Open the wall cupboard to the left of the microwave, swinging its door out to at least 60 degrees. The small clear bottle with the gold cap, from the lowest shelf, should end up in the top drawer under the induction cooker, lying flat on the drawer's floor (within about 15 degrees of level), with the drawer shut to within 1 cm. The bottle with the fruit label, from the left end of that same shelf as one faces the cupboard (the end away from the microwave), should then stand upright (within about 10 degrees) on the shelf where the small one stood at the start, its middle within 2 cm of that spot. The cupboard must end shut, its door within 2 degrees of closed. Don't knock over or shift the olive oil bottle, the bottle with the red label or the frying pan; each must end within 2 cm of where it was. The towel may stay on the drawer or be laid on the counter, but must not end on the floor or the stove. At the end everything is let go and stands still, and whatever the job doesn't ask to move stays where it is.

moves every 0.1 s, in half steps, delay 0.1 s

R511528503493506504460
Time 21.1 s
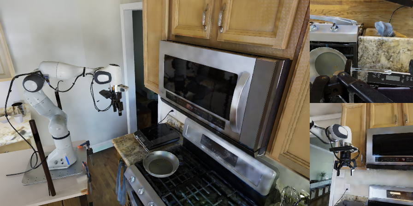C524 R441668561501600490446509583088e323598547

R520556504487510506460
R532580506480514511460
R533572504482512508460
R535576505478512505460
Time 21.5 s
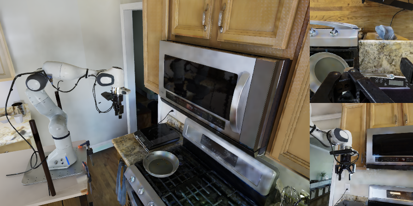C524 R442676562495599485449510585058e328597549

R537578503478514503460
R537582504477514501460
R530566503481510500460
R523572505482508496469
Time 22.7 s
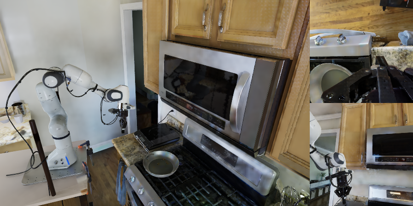C524 R446711566500592460457536583000e345596557

R482572515486492477500
R478582518485490473500
R480566515489492478500
R477570518491490478500
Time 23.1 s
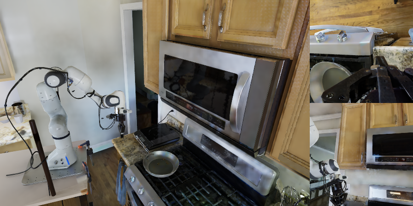C524 R443722568510588453458546578000e346597559

R477572520491488478500
R475582521489488474500
R477568520493490479500
R476572523496490480500
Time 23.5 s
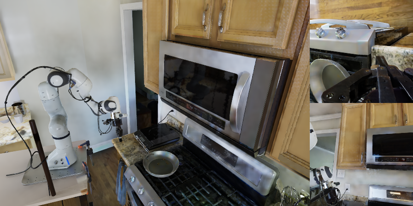C524 R439733570522583449459556573000e349597561

R478574524497488480500
R477582527499486477500
R480570523500490481500
R479574526503488482500
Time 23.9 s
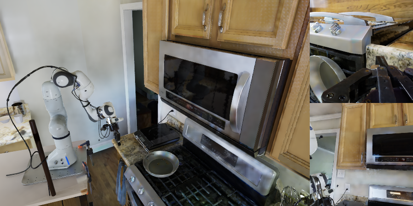C524 R436744572534579448461561569000e356599564

R482576529506486481500
R479586532508484480500
R480570528508488487500
R479576532513486487500
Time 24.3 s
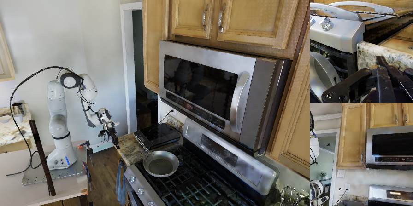C524 R433755574544576452462564567000e364602568

R483578537516484486500
R484588539522480484500
R480596540527478487500
R482596540530478490500
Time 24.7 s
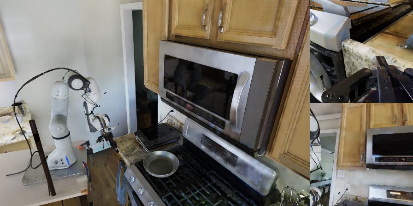C524 R431766578555575464461562568000e374607572

R485586539528482491500
R495560529519488494500
R500548525517490494500
R504540526515490495500
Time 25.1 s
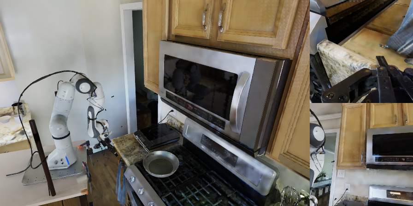C524 R428776582559577477457555572000e382613575

R504536524515490493500
R501534521513492494500
R499530517511492496500
R501526516511494496500
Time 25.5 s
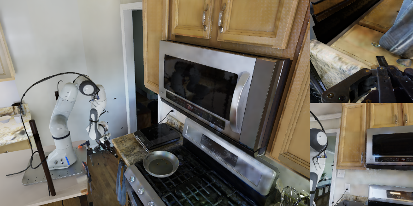C524 R427781584562577484455552573000e387616577

R503522514509494497500
R504520513509494497500
R502520512509494497500
R503516509508496497500
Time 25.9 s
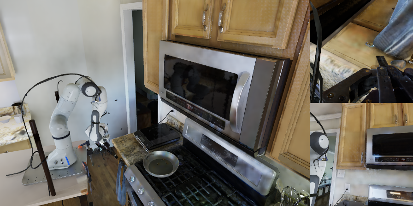C524 R427784585564576489453550573000e389619578

R503512508506498498500
R504506507
R504502507
R506500506
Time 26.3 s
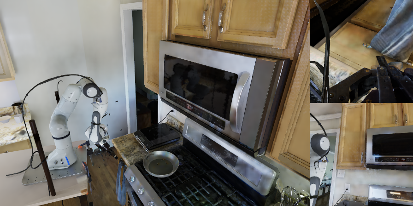C524 R427785586564576490453549573000e391620578

R506500504
R505500503
hold
hold
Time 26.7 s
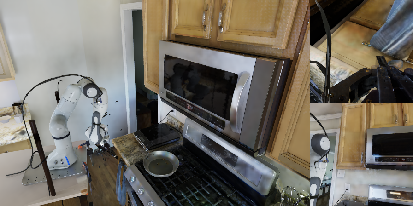C524 R427785586565576491453549574000e391620577

hold
hold
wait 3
R519522506503498495500
R535540511506494492500
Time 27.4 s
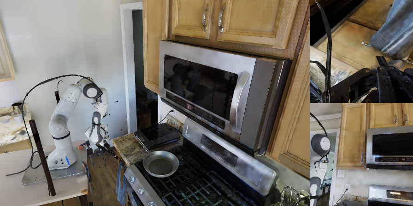C524 R428785587565575492453549574000e392622577

R542552513507494489500
R540560508506494492500
R537558503506496492500
R532550500504496494500
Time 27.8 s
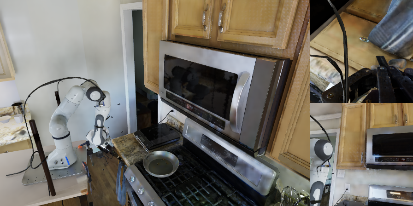C524 R434791590570571498453548574000e398628578

R527538497
R522530497
R520522497
R518518498
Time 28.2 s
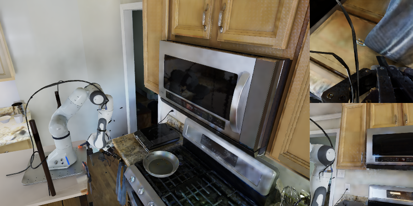C524 R437796591571570500453548574000e402633578

R516516497e504516518
R511520494e503518520
R509520495
R508518499
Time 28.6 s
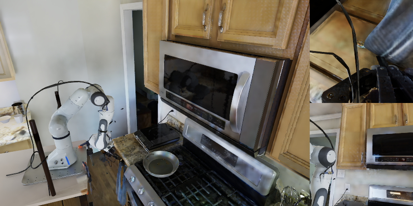C524 R438798590571570499454548575000e403635579

R507514502
R507510502
R507510502
R507510502
R507510502
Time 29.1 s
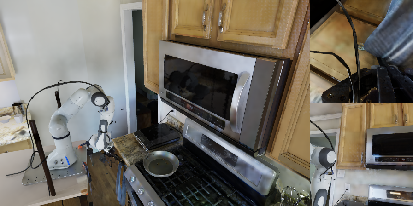C524 R438799590571570499454548575000e403636579

R507510502
R507510502
R507510502
R507510502
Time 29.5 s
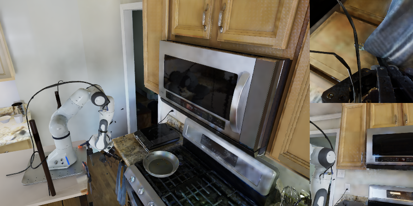C524 R438799590571570499453548574000e403636580

R507510502
R507510502
R507510502
R507510502
R503514501
R501520502
R493520498
R487520494
R479520488501500504500
R471520482503502509500
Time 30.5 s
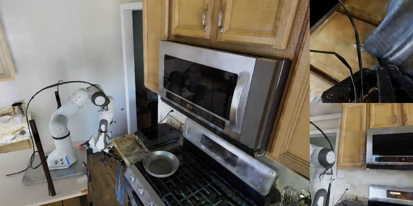C524 R438799590572570500454548574000e403636581

R452520470502506518500
R434520459501510529500e498488488
R409522442497514541500e494478477
R385522427496516550500
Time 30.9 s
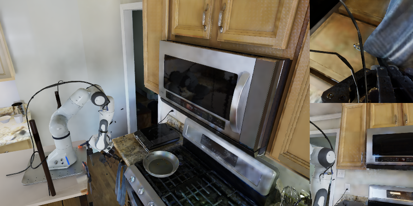C524 R437799589569573500453544576000e402635580

R393522430493514542500
R382522425492516545500
R374522420489518548500
R385520427490516546500
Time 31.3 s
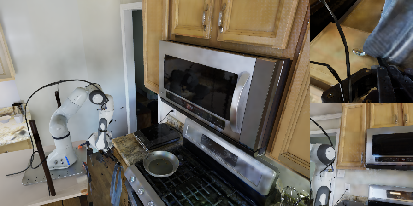C524 R430800584559581497451538578000e401632577

R379518422488516546500e511494456
R377518421487514549500
R391494431487512542500
R409472442487510536500
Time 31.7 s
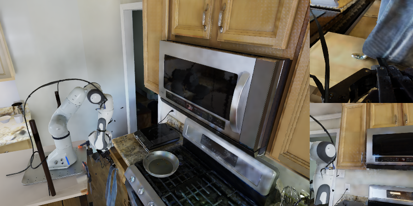C524 R420800578544589492450532580000e400629574

R436432465490508528500
R461396485495506523500e419404466
R498364513497504518500e392386473
R527342535498502513500
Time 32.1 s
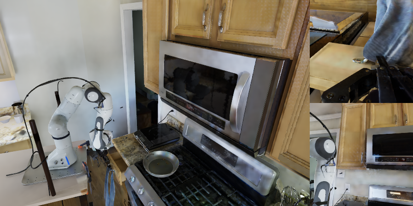C524 R412796573530595487449528582000e397625572

R548368549498502513500
R556404561497500511500
R565440569497498511500
R540468550499496511500
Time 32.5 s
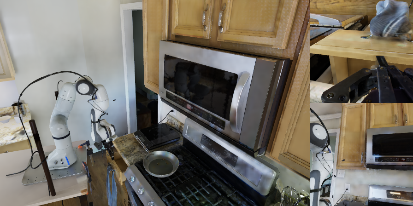C524 R423779581522596483450526583000e386614572

R533504535497498511500
R532530525497498511500
R519562513497500511500
R502588506497498511500
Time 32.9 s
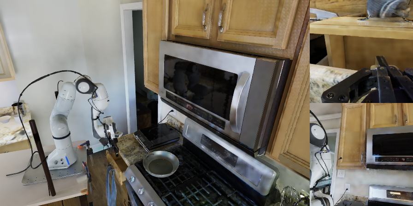C524 R428780585519597482450525583000e385615576

R491584503497498509500
R463564489499500509500
R443542475498502507500
R448518475
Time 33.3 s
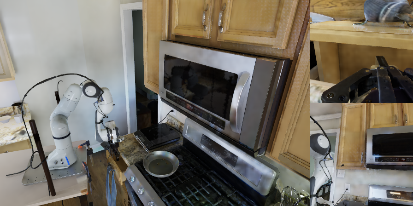C524 R425792584514597479447525581000e393624580

R438502466
R426494461501504504500
R413492453500504506500
R396492442497506509500
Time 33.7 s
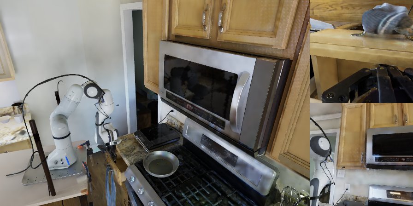C524 R420793580514597479447525581000e394625581

R386490437496506512500e494476462
R391488439495506510500e495476460
R395484438497506509500
R398482441496506508500
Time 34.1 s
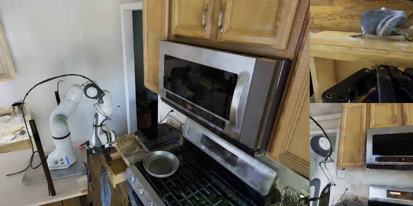C524 R410794574510597478447524581000e395625579

R415482453497506505500
R430482462
R500500500500500500500
R500500500
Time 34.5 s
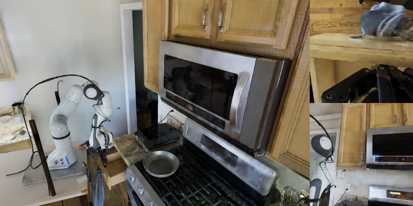C524 R403795569508597477447523582000e396625577

hold
hold
R494498500
R494496500
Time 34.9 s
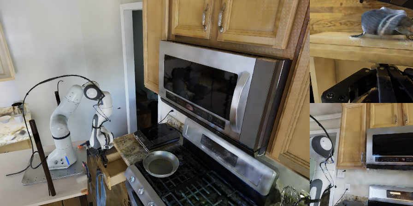C524 R404795569508597477447524582000e396626577

R494494500
R494494500
R494494500
R494494500
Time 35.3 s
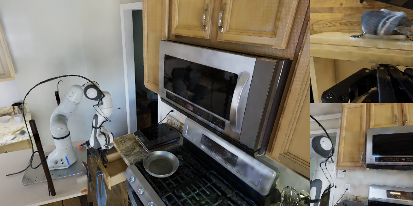C524 R404795569508597477447523582000e396626577

R496494499
R498494501
R498494501
R498494501
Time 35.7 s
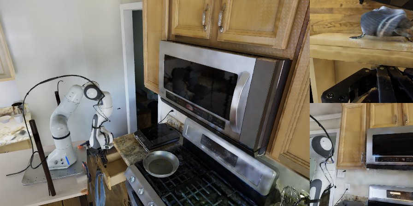C524 R403795569507597477447523582000e396625577

R498494501
R498494501
R500496500
hold
hold
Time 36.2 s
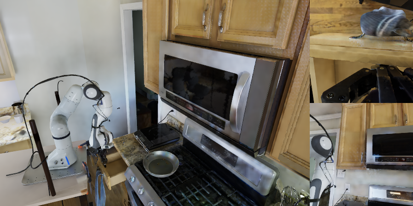C524 R403794569507597477447523582000e396625577

hold
hold
R511470513497502497500
R520436527494502496500
R540398546493500492500
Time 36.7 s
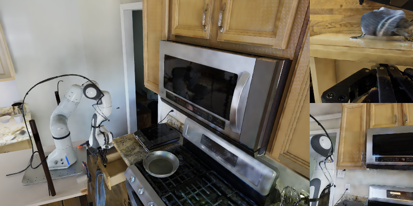C524 R404793570507597476448524582000e393623577

R556370559492496490500
R558352561494496489500
R558342546492496490500e347386414
R534378520491496492500
